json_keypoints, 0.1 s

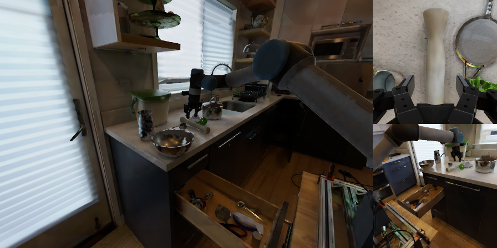R 871 -148 77, 14 -2 -99, -18 -98 0, 60. Camera 255 604 367, 62 -70 -34, -75 -66 1
{"arm": {"points": [854.4, -145.0, 195.5, 878.5, -108.8, 76.7, 864.0, -187.0, 76.6]}}

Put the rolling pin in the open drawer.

{"arm": {"points": [856.3, -145.5, 179.0, 880.4, -109.4, 60.3, 865.9, -187.5, 60.2]}}
